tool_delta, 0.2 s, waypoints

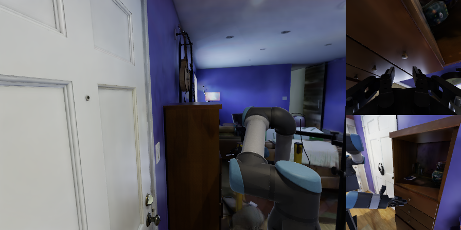R 432 526 1305, -66 37 65, 11 -81 57, 36. Camera 478, 0 12 99, 100 3 0

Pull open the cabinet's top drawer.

R502500507499500500499
